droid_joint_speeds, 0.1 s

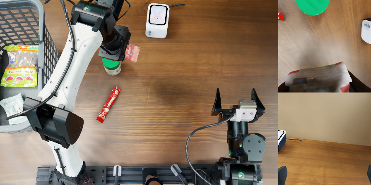R joints -4 0 0 0 0 -9, 244 -272 200, 100 -8 1, -8 -98 17, 101. L joints -20 114 118 -82 10 -91, 384 78 219, 13 -25 -96, 91 -34 21, 46. Camera 30 29 904, 30 0 -95, -2 -100 -1

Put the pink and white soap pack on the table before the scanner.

[0.00, 0.00, 0.00, 0.00, 0.00, 0.00, 0.00, -0.23, 0.21, -0.01, 0.12, 0.04, -0.04, 0.59]
